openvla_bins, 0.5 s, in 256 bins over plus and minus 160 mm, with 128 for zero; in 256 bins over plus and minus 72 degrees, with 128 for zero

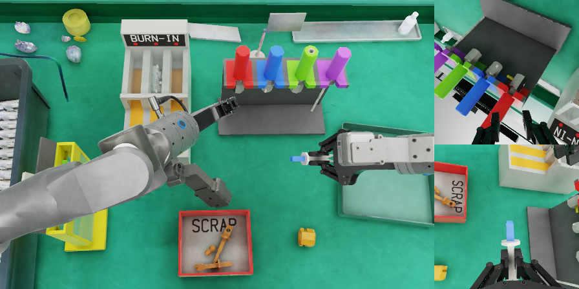R 168 24 644, -70 7 71, -2 -100 7, 8. L 11 -68 660, 44 -34 83, -81 25 53, 30. Camera 838, 2 -38 -93

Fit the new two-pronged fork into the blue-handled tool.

128 128 128 128 128 128 0 166 104 141 173 98 154 121
